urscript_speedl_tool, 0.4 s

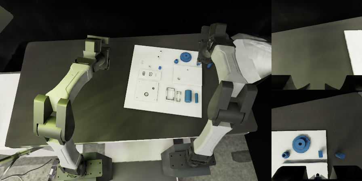R 310 775 485, 7 87 49, 99 0 -15, 10. L -168 786 484, 12 72 68, 98 0 -17, 30. Camera 877, -1 92 40, 100 1 0

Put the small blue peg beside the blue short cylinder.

speedl(in_tool([-0.001, 0.119, 0.018, -0.14, 0.00, 0.25]), a=5) # right
rq_move(255) # right
speedl(in_tool([0.017, 0.145, 0.010, -0.19, 0.02, 0.20]), a=5) # left
rq_move(131) # left
